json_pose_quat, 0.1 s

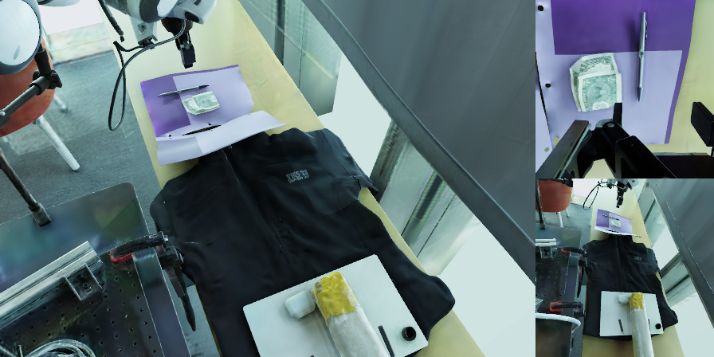R 529 606 160, 2 22 -97, 0 98 22, 66. Camera 388 -301 862, 22 55 -81, 93 -37 0
{"arm": {"position": [0.529, 0.606, 0.160], "rotation": [0.011, 0.000, 0.994, 0.112], "gripper": 0.066}}

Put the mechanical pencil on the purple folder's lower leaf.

{"arm": {"position": [0.522, 0.602, 0.161], "rotation": [0.012, -0.005, 0.993, 0.119]}}
